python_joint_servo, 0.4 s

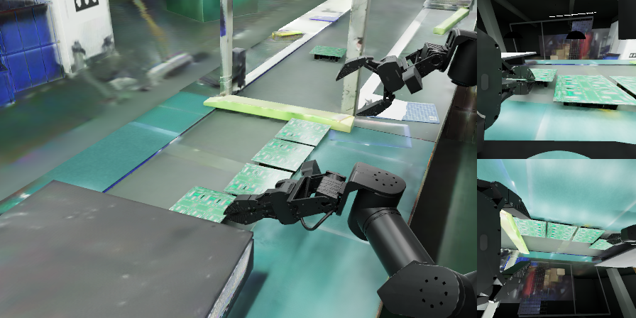R joints 15 -67 5 -151 37 44 46, 463 -230 162, 80 18 -57, 56 13 82, 108. L joints -18 37 -46 -114 -64 55 -37, 574 205 27, 90 10 -43, -43 -3 -90, 5. Camera 155 971 664, 40 -77 -50, -89 -46 -1
right.servo_j([0.261, -1.176, 0.094, -2.642, 0.645, 0.765, 0.803])
right.gripper.move(0.108)
left.servo_j([-0.318, 0.639, -0.798, -1.984, -1.118, 0.965, -0.643])
left.gripper.move(0.005)

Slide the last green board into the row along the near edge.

left.servo_j([-0.275, 0.662, -0.848, -2.050, -1.217, 1.032, -0.695])
left.gripper.move(0.000)
